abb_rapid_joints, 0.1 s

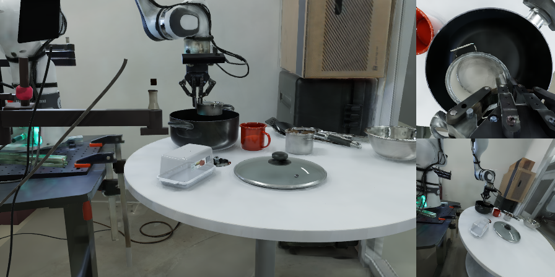R joints -20 16 39 -137 -22 147 -55, 466 171 141, 0 -3 -100, -100 -3 0, 4. Camera 341 -1095 346, 12 96 -25, 99 -13 0
MoveAbsJ [-19.8,16.1,38.6,-136.9,-21.8,147.3,-54.7], vmax, fine, tool0;
g_MoveTo 4.1;

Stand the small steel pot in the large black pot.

MoveAbsJ [-14.3,25.5,31.9,-133.9,-29.8,152.8,-48.5], vmax, fine, tool0;
g_MoveTo 0.2;
